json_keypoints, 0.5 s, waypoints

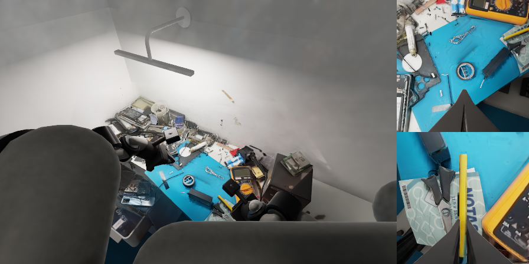R 298 -68 45, 31 28 -91, 66 -75 -1, 7. L 422 155 174, 19 -58 -79, -95 -31 0, 0. Base. Camera 65 61 680, 70 0 -71, 1 -100 0
{"right": {"points": [261.1, -101.7, 153.8, 289.4, -57.5, 45.0, 307.4, -77.8, 44.8]}, "left": {"points": [398.3, 224.8, 268.8, 412.0, 152.3, 173.7, 431.0, 158.5, 173.8]}, "base": [0.0, 0.0, 0.000]}

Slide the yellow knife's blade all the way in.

{"right": {"points": [264.5, -100.6, 142.3, 295.7, -58.7, 33.8, 309.0, -73.6, 33.7]}, "left": {"points": [398.3, 225.0, 268.7, 412.0, 152.4, 173.6, 431.0, 158.6, 173.7]}, "base": [-0.1, 0.0, 0.000]}
